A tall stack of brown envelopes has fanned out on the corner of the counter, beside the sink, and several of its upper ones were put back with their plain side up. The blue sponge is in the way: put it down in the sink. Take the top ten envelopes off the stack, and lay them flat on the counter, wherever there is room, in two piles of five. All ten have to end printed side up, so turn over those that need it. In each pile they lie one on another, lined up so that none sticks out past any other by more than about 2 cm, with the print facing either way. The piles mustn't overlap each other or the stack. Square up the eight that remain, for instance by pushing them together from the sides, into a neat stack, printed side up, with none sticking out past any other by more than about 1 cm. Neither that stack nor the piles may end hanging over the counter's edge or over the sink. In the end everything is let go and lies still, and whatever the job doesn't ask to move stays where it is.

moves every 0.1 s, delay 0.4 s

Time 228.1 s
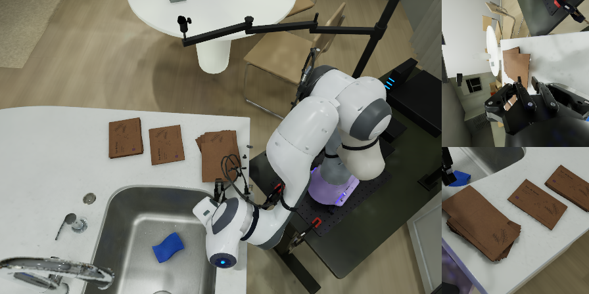C557 R500749375497550587502587450033e574639374

R491506517500497502500
R491503518500497502500
R492502514500497502500
R493501510500497502500
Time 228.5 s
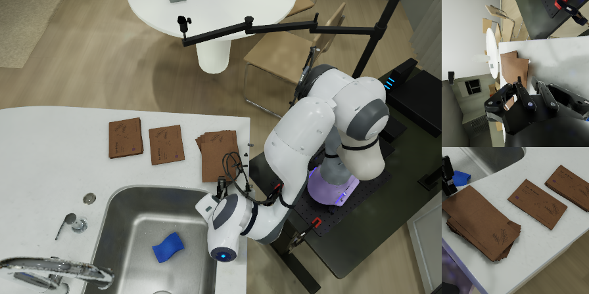C557 R503754380500550587503587450033e573639375

R493501505499496502479
R493500502499496502479
R493497501499496502470
R493493501500496502480
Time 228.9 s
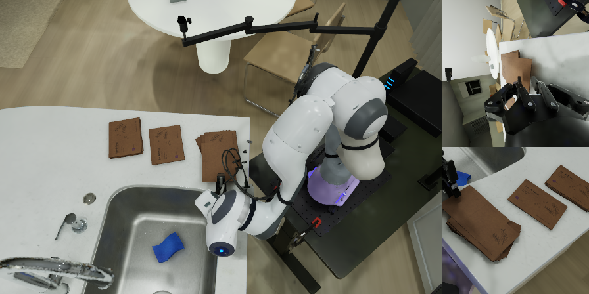C557 R502755384501550587502587450032e573639375

R493481502500496502490
R494470503500496502492
R495454507500496501492
R497442511500497500493
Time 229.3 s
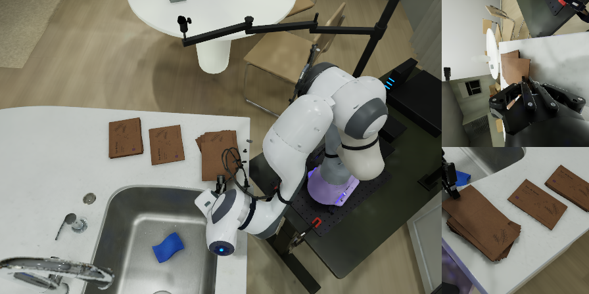C557 R502754384500550587502587450009e574639376

R498433515500497500494
R501429518500498500495
R502449515
R504470511
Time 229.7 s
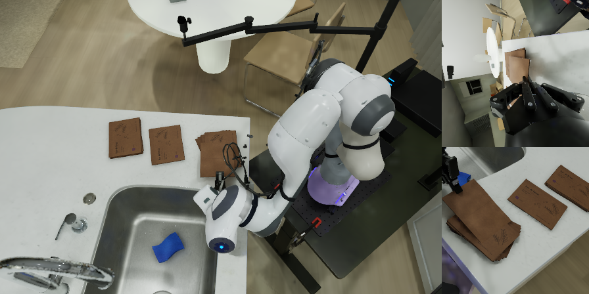C557 R500747384499550587501587450006e578636377

R504489507
R504499505
R502502504
R501501504
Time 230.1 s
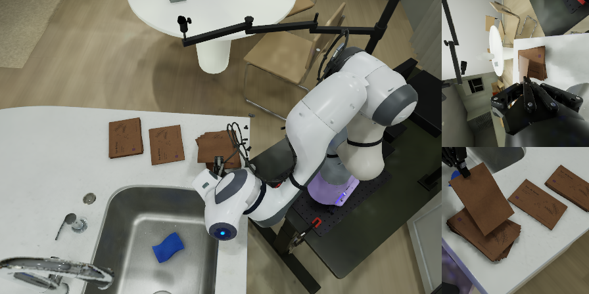C557 R499728387496550587500587450002e589632381

R500500503
R499499501
hold
R499499499
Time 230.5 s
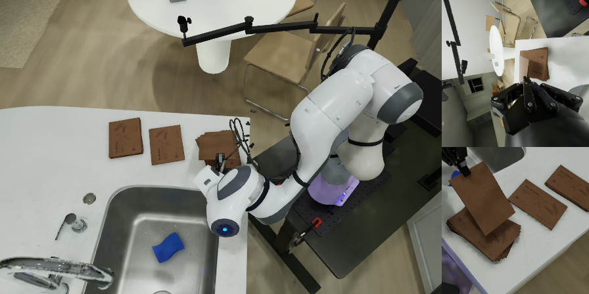C557 R500727388496550587501587450002e591631382

R499499499
hold
hold
hold
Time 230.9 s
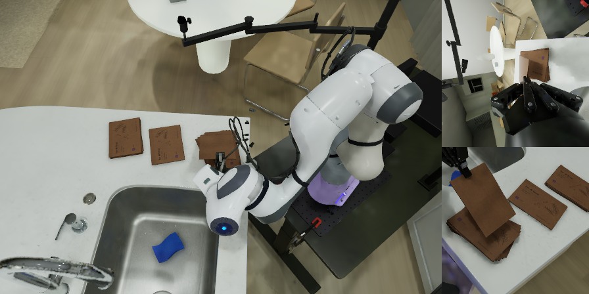C557 R501727389497550587502587450002e591631382

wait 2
R485497506500496495498
R471495512501492490498
R464494514501491489498
R455495517501489488498
R449499517501488487498
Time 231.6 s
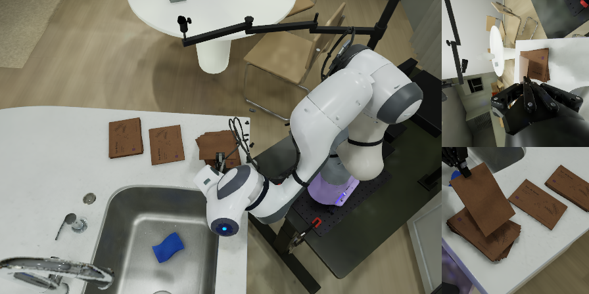C557 R501727389497550587503587450002e591631382

R451501515501488487498
R450502515501488486498
R448502515501488486498
R451501514501488487498
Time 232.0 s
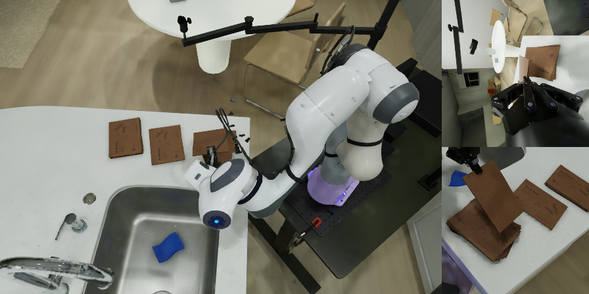C557 R493723393495549587517586452002e589632382

R448501515502488487498
R447501516502487486498
R450501514502488487498
R448502515501488487498
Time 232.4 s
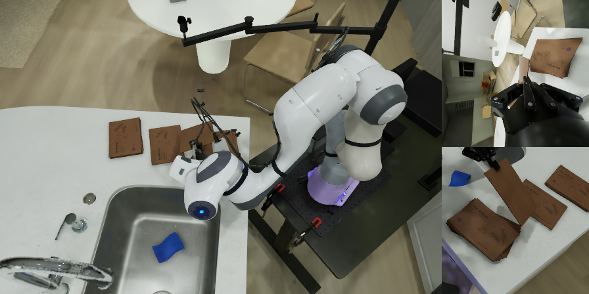C557 R482722399492549587534583456002e584633383

R446501515501487486498
R449501514501488487498
R448501515502488487498
R446501516502487486498
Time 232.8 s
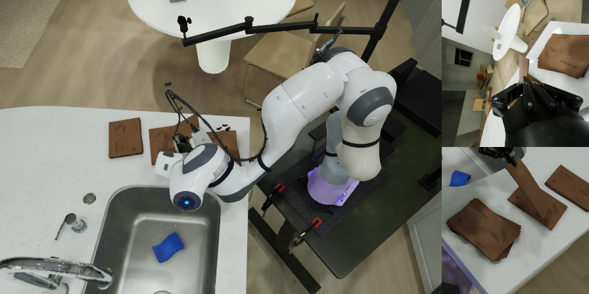C557 R470720404490549587550578462002e579635383

R449502514502488488498
R461504510505480472498
R473506505508471456498
R481507500510465446498
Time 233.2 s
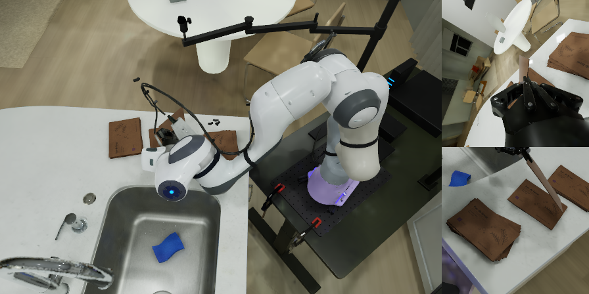C557 R459718408487550586565570469002e573638384

R485506498509472457498
R487506498509470454498
R488506498510467448498
R489506498511464442498
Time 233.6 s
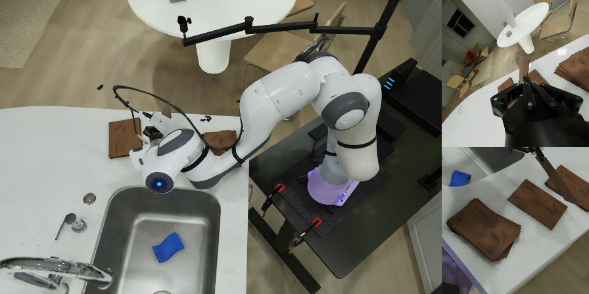C557 R451717412486551585587547487002e568640385

R490505498509472455498
R490505499510470453498
R490505499511467448498
R491512499510470452498
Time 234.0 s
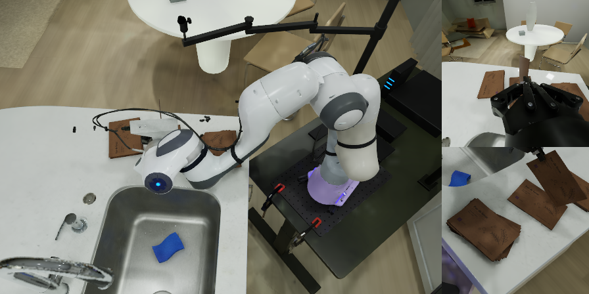C557 R450718412485551585598498518002e568640385

R492518499508476461498
R492524499507480469498
R492527499506483473498
R492528499506483475498
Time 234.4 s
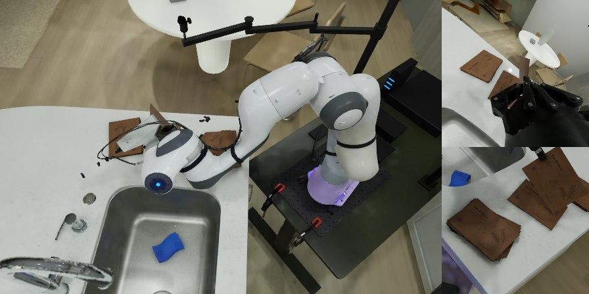C557 R450717412485551585574449544002e567640385

R493529499505484476498
R493529499505483476498
R493529499504483476498
R493529499504483476498
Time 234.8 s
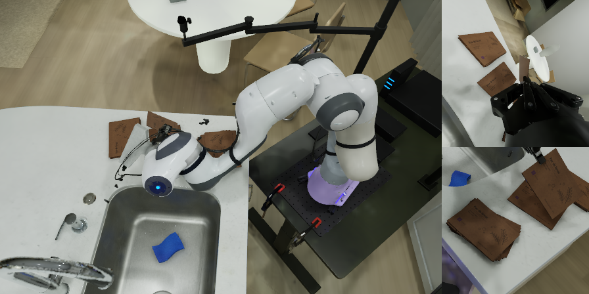C557 R450722412485550585543426551002e565642385

R493528498504483476498
R494531496503487482498
R494533494502490488498
R496539489502493494498
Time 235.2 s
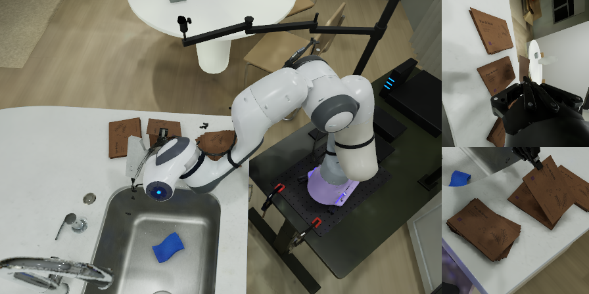C557 R449729412486550585511415552002e563644385

R498542486501495497498
R498535487501496499498
R498534488
R498532490
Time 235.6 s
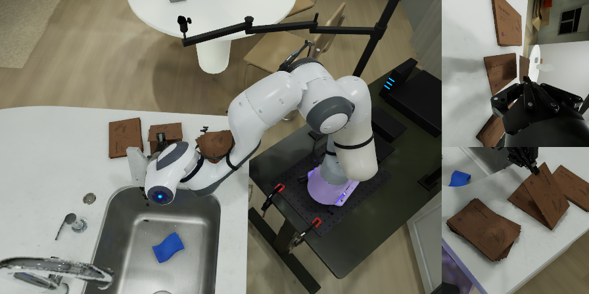C557 R450734411486550585494414550002e560645385

R498533490
R499535489
R499533491
R499532492
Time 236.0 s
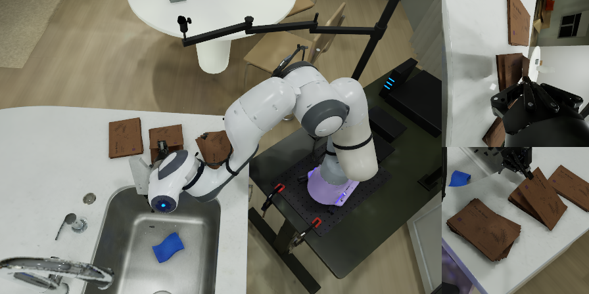C557 R450741409485549586490413548002e558647384

R499531493
R499531493
R499531493
R499532493
